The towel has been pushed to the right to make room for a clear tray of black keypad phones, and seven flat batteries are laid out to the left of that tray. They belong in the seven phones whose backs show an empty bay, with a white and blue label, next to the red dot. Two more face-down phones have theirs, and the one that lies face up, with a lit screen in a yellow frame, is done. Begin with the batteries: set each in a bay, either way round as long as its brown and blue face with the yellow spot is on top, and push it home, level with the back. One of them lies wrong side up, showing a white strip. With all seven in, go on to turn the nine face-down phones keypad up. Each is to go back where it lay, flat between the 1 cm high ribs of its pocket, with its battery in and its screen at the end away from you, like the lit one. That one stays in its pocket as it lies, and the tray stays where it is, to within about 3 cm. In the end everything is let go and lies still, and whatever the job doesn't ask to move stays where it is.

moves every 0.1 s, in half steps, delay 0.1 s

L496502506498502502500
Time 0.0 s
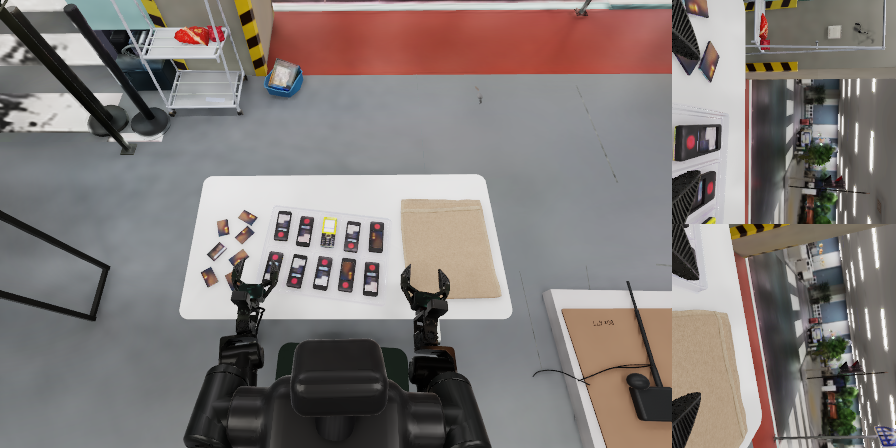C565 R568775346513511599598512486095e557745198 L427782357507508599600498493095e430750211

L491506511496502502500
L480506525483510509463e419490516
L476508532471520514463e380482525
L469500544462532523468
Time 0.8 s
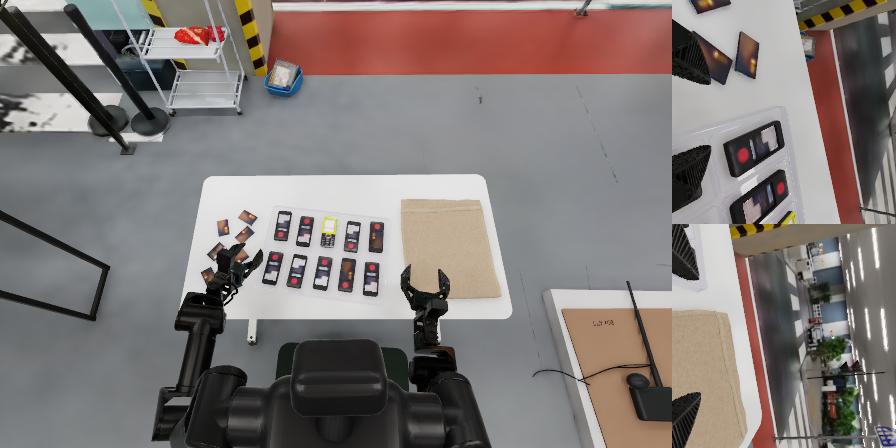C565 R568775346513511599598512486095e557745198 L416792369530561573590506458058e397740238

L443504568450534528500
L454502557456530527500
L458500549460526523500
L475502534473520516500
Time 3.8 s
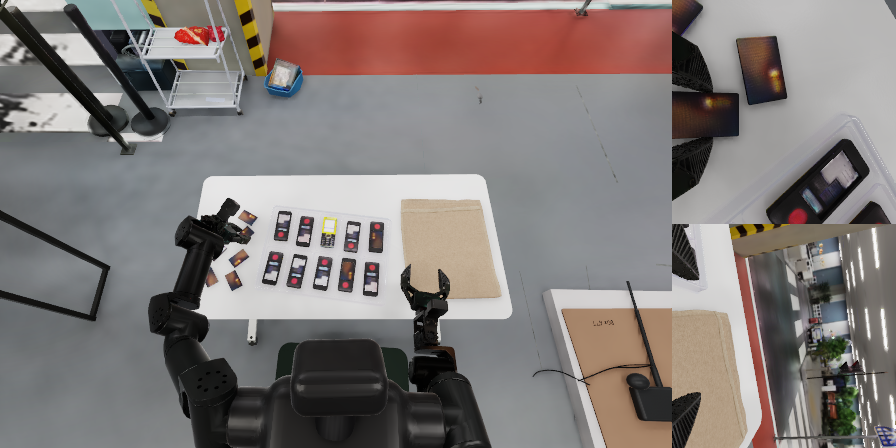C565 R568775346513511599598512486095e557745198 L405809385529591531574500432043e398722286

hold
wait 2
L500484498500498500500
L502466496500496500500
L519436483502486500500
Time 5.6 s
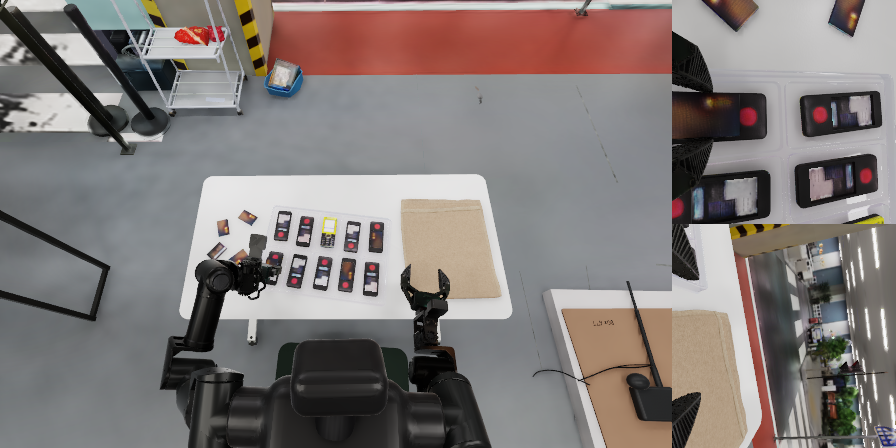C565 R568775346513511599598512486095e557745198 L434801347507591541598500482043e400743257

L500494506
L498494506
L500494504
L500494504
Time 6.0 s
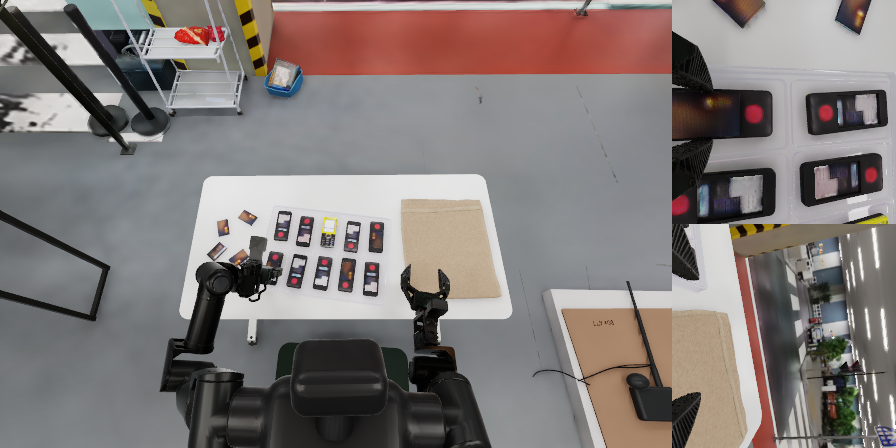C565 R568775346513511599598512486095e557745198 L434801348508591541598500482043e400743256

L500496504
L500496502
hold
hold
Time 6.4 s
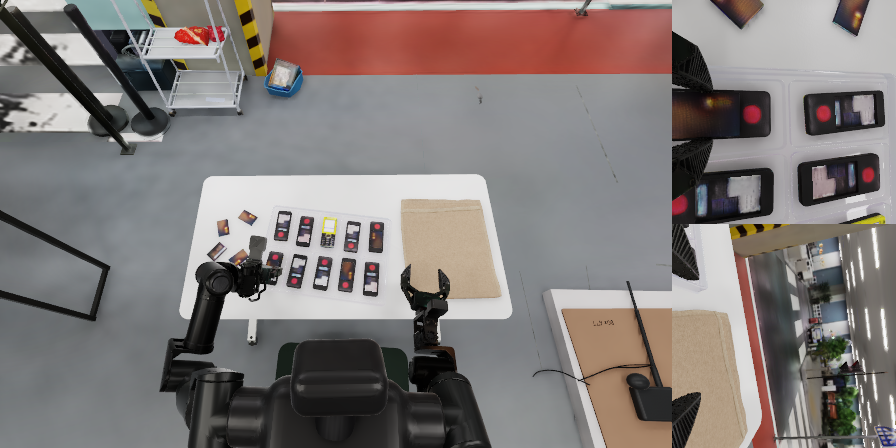C565 R568775346513511599598512486095e557745198 L434800348508590542598500482043e400743256

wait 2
L500508498
L500516498
L498522494
L498522494e466478500
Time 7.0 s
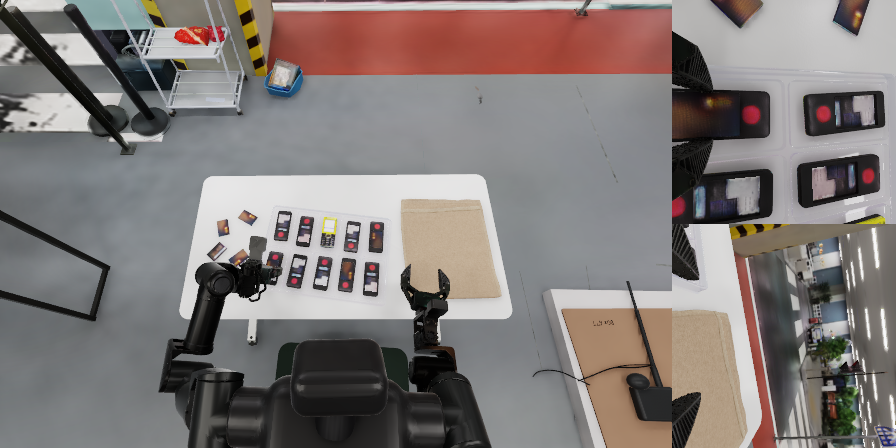C565 R568775346513511599598512486095e557745198 L434802348508590542598500482043e399742255

L500516496e462472503
L492514493
L496506498498500502514
L498504500498498502510
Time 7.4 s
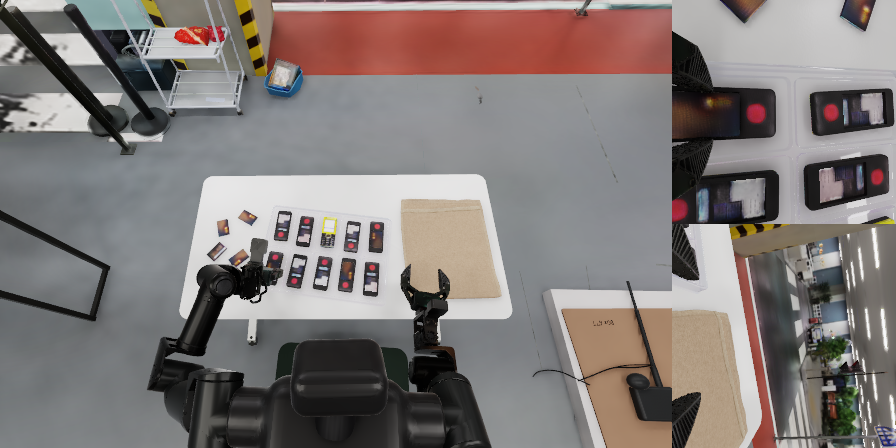C565 R568775346513511599598512486095e557745198 L434805347508590542598500482045e395739255

L500502502500500500507
Le492494501
hold
hold
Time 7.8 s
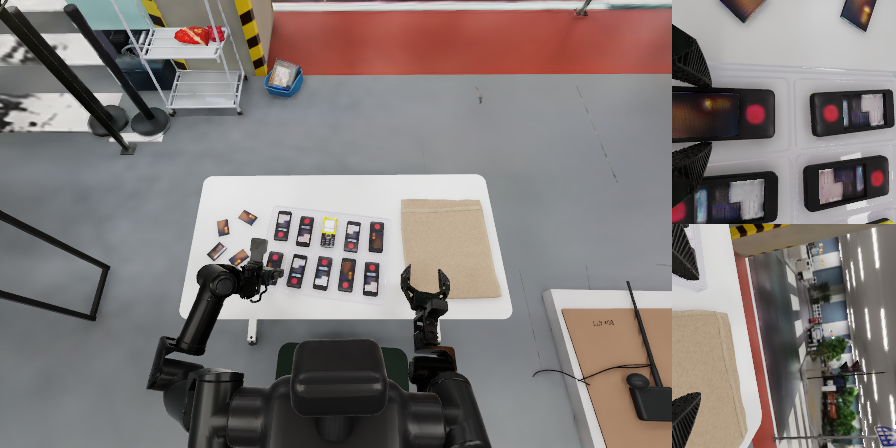C565 R568775346513511599598512486095e557745198 L434805348508591542598500482052e394739256

hold
L500486500
L500472500
L498466496
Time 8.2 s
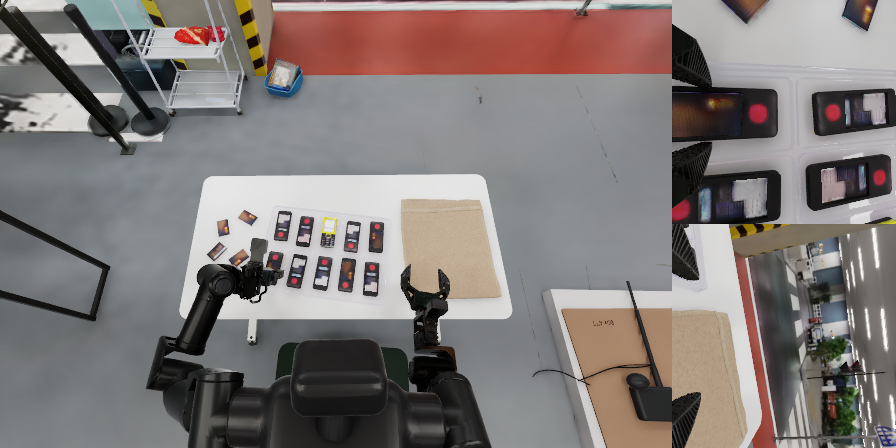C565 R568775346513511599598512486095e557745198 L434802347508591541598500482052e393738256

L497468490e470476498
L497484490500500500465e466472498
L492500493500500504465
L500510498500500500474
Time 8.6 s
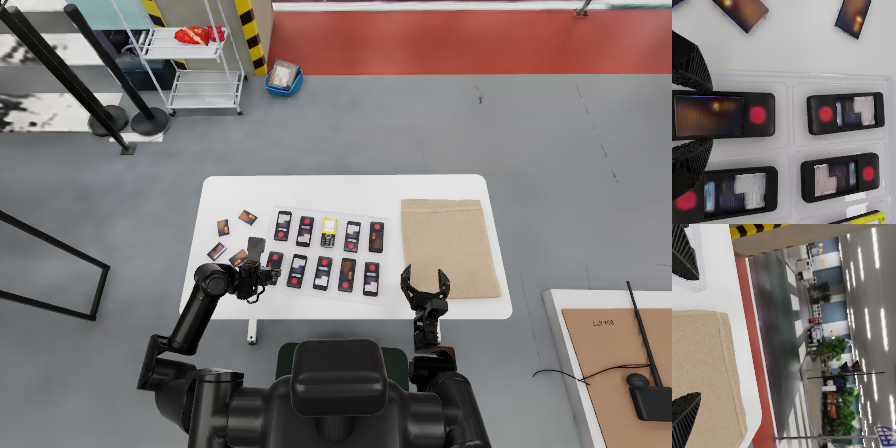C565 R568775346513511599598512486095e557745198 L433798346507591542598500482028e390735256

L502516498500500500490
L498524496e490492497
L502528496e490492497
L496524496
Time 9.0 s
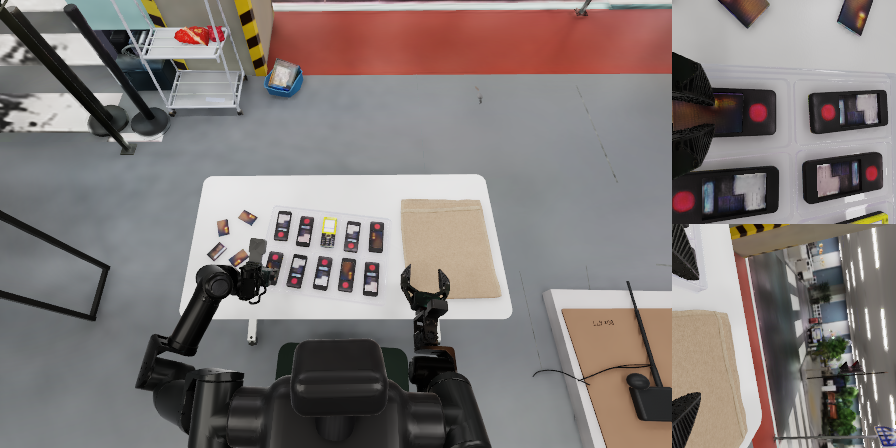C565 R568775346513511599598512486095e557745198 L434802346507590542598500482018e389735255

L498516498
L498514496
L498512494
L498508494
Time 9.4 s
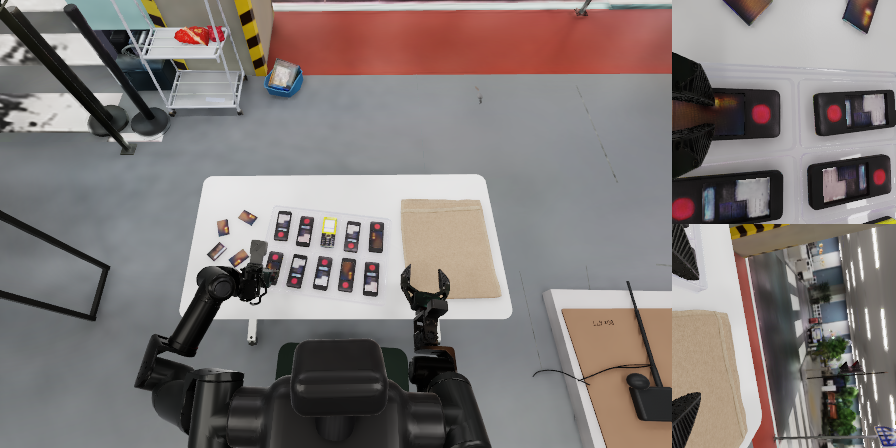C565 R568775346513511599598512486095e557745198 L434804346507590542598500482018e389735255

L498506494
L498506494
L498506496
L498506496
L498506496
L498506496
L498506494
L496490498500498500500
L494472502500494500500
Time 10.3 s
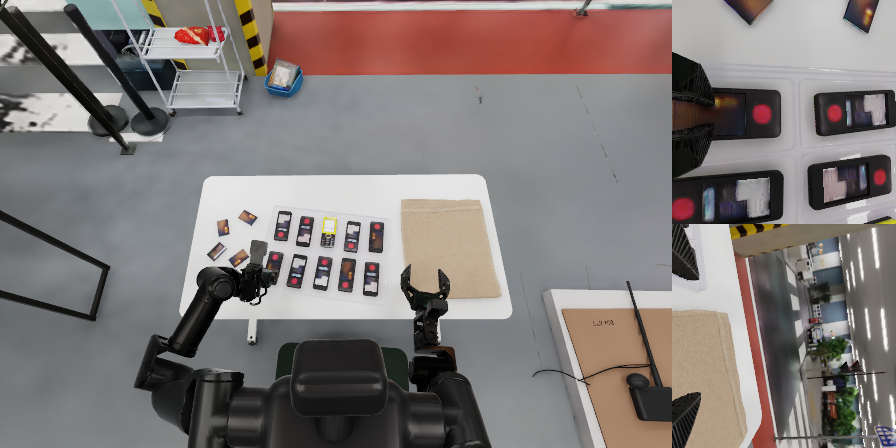C565 R568775346513511599598512486095e557745198 L434804345507590542599500483018e390735256

L479452539504478502540
L467442574510464503540
L456454605514448503530
L447472620514440503512
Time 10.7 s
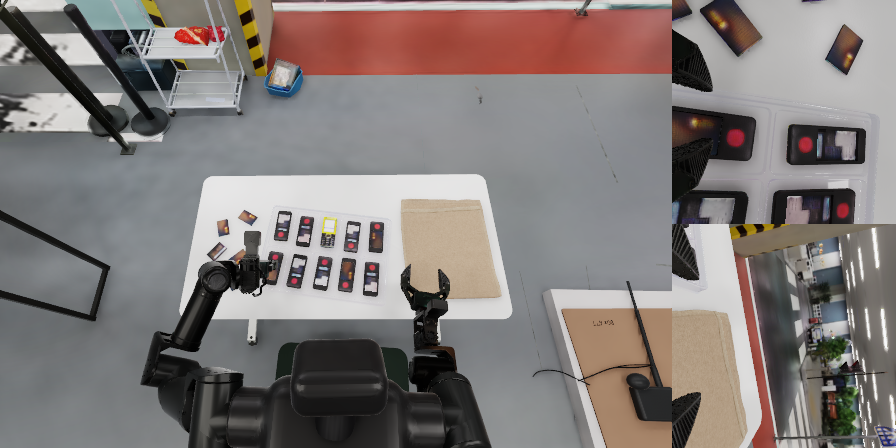C565 R568775346513511599598512486095e557745198 L426795358492588547600504509054e395737261

L449488625516436503500
L447496624516430505500
L453506621514432503500
L455508623516434503500
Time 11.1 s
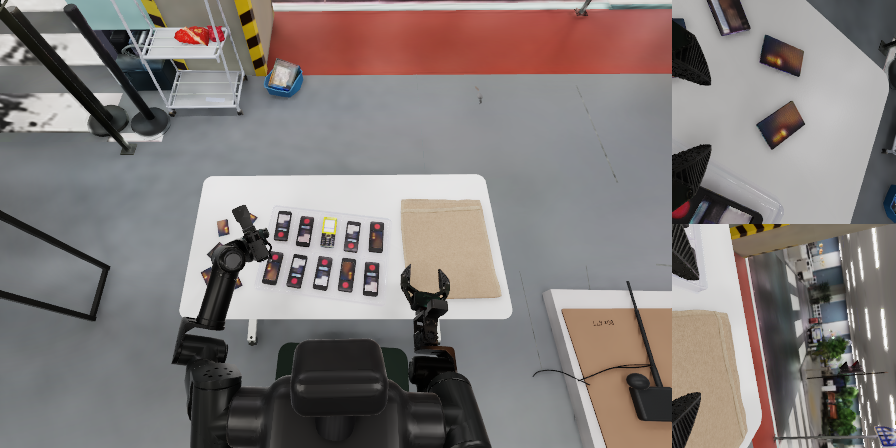C565 R568775346513511599598512486095e557745198 L412794383464582545582505556057e411738276

L460516611514442503500
L471524598512450503500
L481526563508466503500
L496524534504478500500
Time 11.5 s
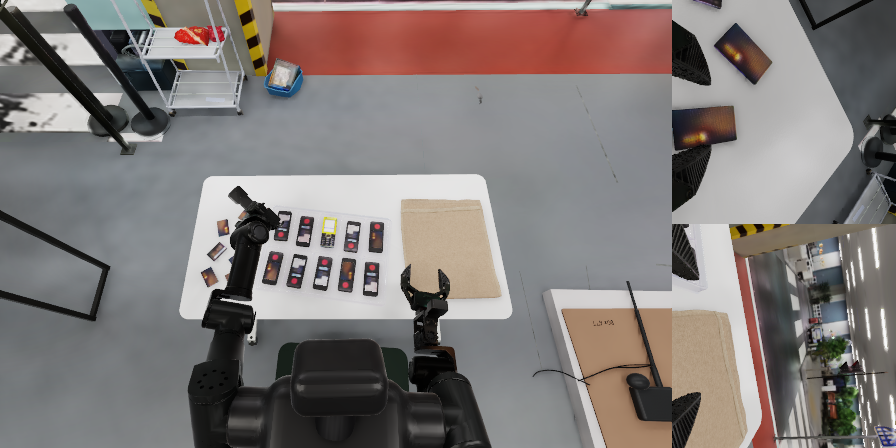C565 R568775346513511599598512486095e557745198 L404800402447577536557500582057e428730294

L497514514500488500500
L502500504
L500492506
L498498502
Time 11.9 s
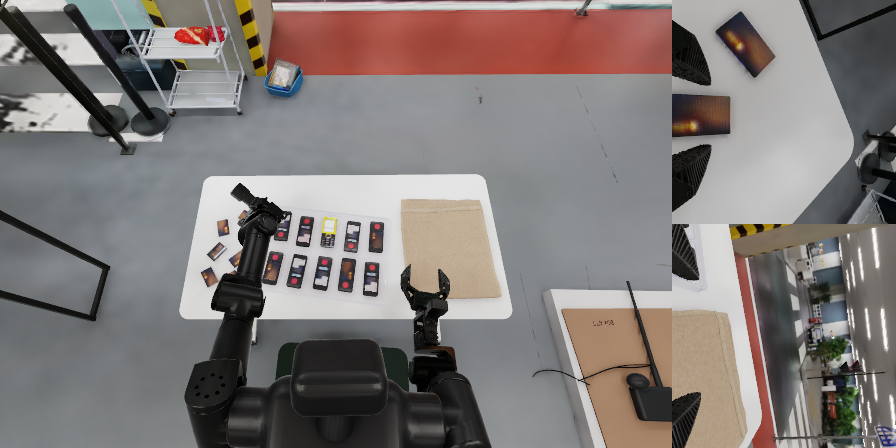C565 R568775346513511599598512486095e557745198 L404802403445577533552501585057e434722301

L498496502
L498496502
hold
hold
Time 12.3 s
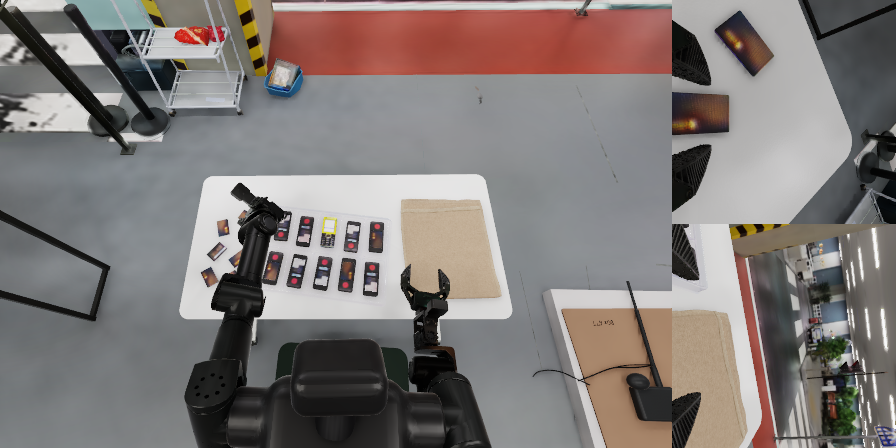C565 R568775346513511599598512486095e557745198 L404801404445577534552500585057e434721302

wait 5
L500512502
L500524502
L504528500e530452528
L506522498502504498500e517476513
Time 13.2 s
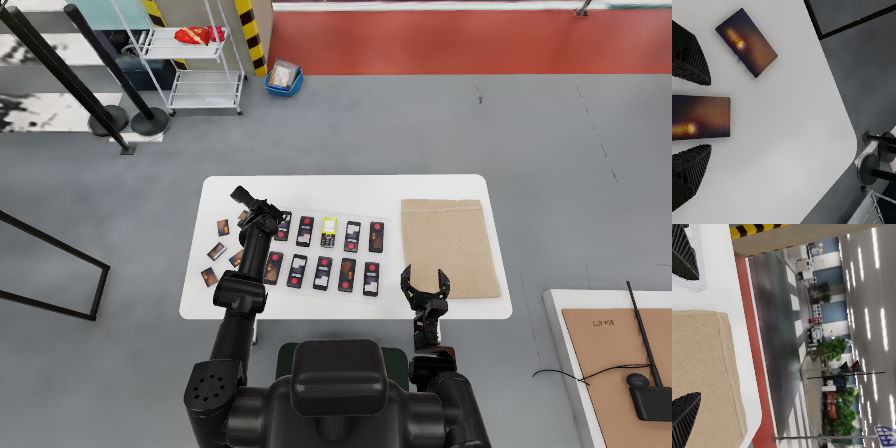C565 R568775346513511599598512486095e557745198 L404807403447578534552499585057e436719303

L494506500
L492498501
Le508490507
Le515480511
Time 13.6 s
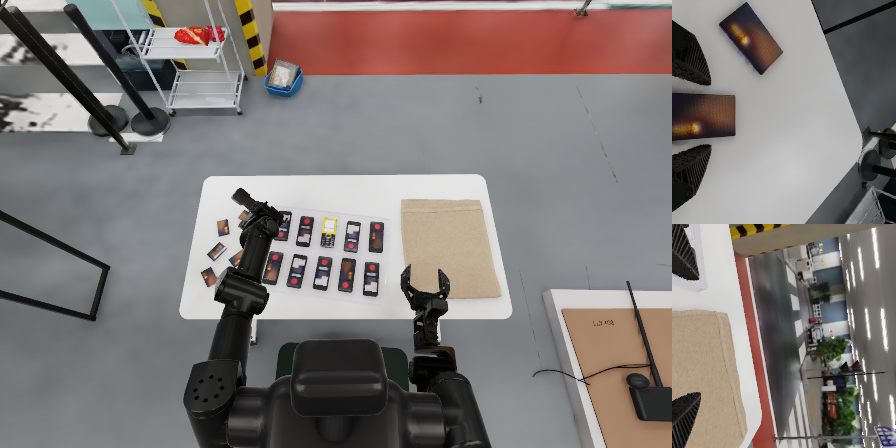C565 R568775346513511599598512486095e557745198 L405808403448578535553498585057e437718304

L492494505500502506500e519476513
L493490508e521476514
L496490504
L492496501
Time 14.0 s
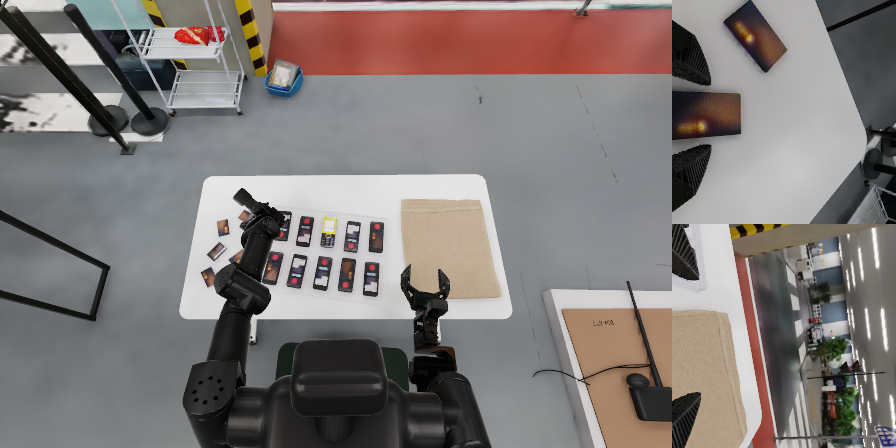C565 R568775346513511599598512486095e557745198 L405808403446577535554499584057e438717305

L492498501
L494496502
hold
hold
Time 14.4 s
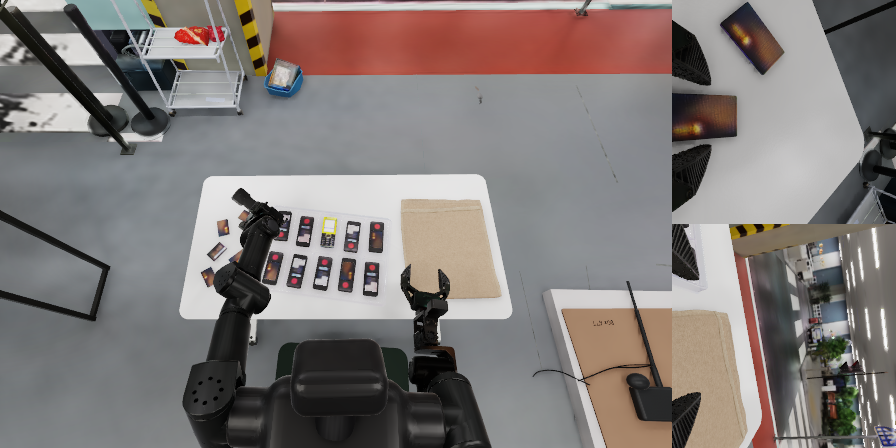C565 R568775346513511599598512486095e557745198 L404808403446577535553499585057e438716305

hold
hold
hold
hold
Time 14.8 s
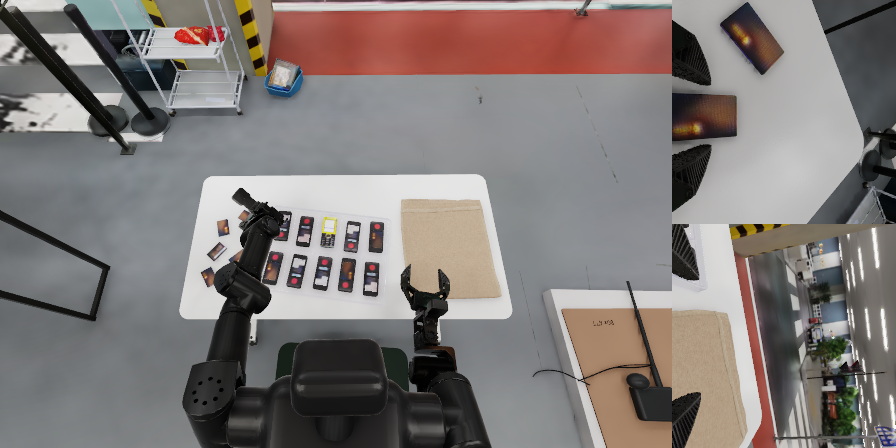C565 R568775346513511599598512486095e557745198 L404808403446577535553499585057e438717305

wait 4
L504500498502500502500
L508500499
L515500493502500504500
L515496491502500506500
L507504490502502506500e491520487
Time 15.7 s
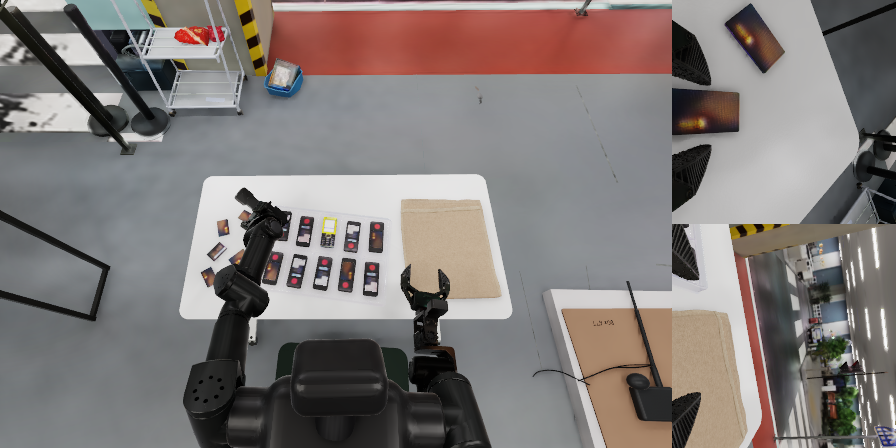C565 R568775346513511599598512486095e557745198 L406806403443574536553499585057e436720303

L502504496
L500508496e522492506
L498512498e533484512
L502516496e543476517
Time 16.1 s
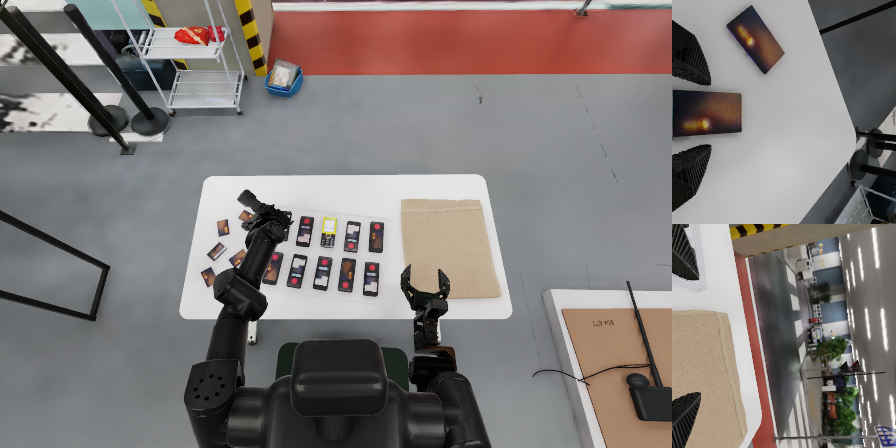C565 R568775346513511599598512486095e557745198 L406807403442573537553500585057e437721302

L502510496e539476515
L500502500500498502493e529482510
L498500500500498502493e520488507
L500498502500500502481
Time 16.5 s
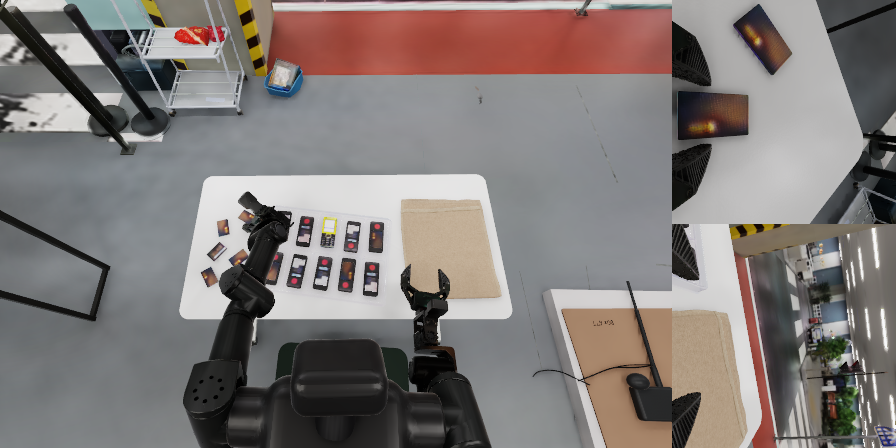C565 R568775346513511599598512486095e557745198 L406809402442573536553500585053e441719303

L500500502500500500484
L500500500498500500489
L500502498498500500494
L500502500500500500494
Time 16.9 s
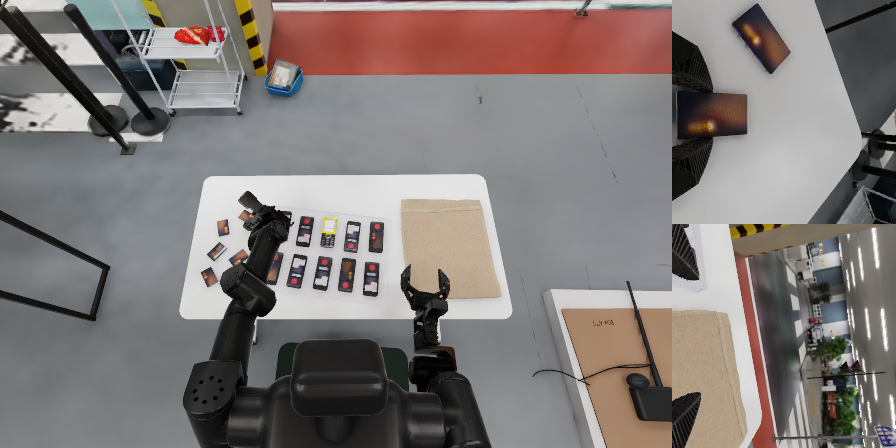C565 R568775346513511599598512486095e557745198 L406808402442573536553500585043e442718304

L500502500500500500494
L498502500500498500504
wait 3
L500490502498502502500
L500488500500504500500
L502474500502508498500e397556458
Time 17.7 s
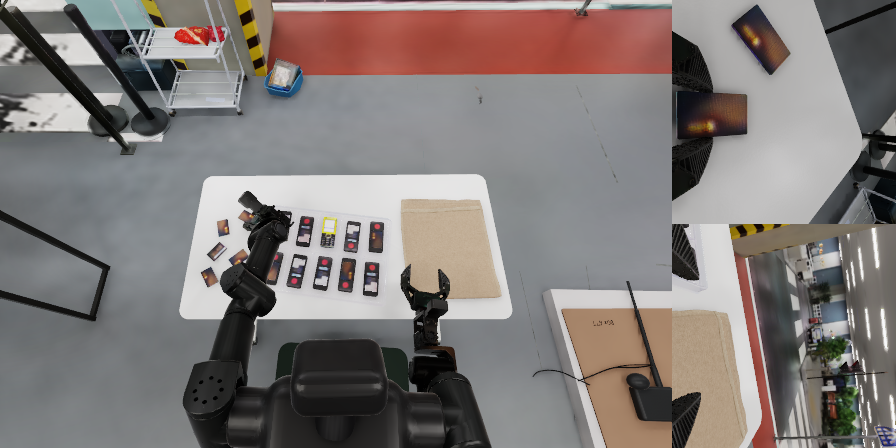C565 R568775346513511599598512486095e557745198 L406808402442573536553501585043e443714306

L516444497502530498500e307586418
L526414496506550500500e224614382
L610436470499580490500e169654338
L721454462491616481500e148688300
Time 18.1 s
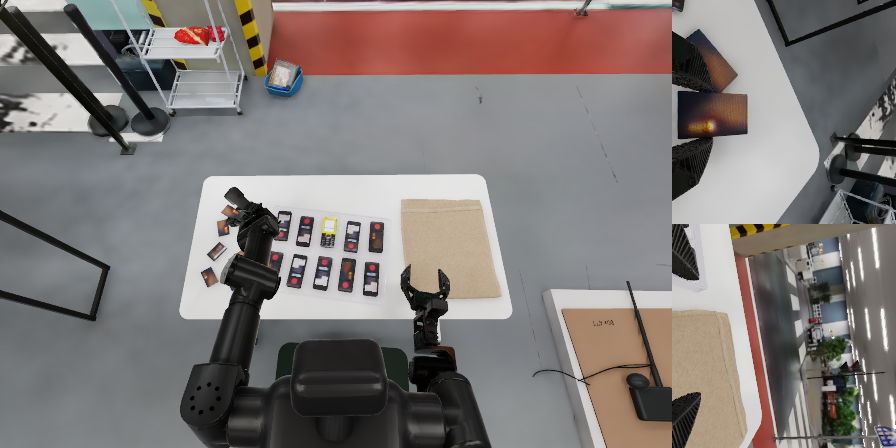C565 R568775346513511599598512486095e557745198 L386797400435565538554506584043e442698311

L817472469492646473500e146730268
L881480478492666467500e155768248
L896488487497672464500e178798238
L895486497503674462500e214816237
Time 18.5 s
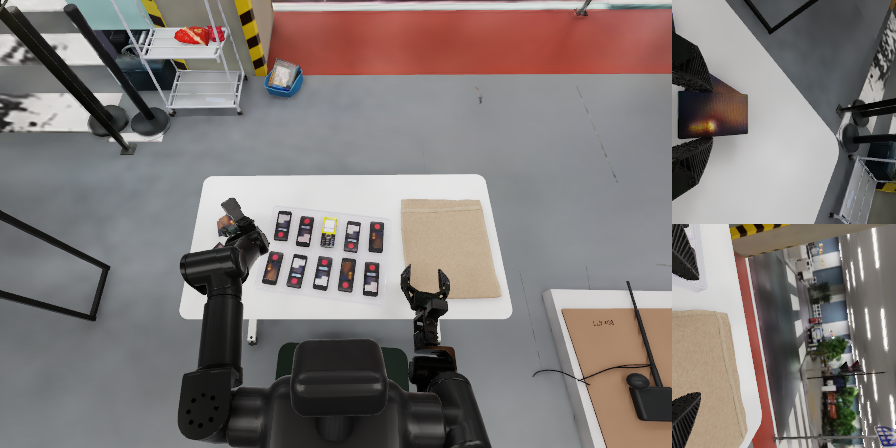C565 R568775346513511599598512486095e557745198 L396802390450571549580516558043e423685311

L854474514511658463500e262822244
L797464526516640467500e313814258
L722442532522608476490e360796277
L677450515516582479504e408774301
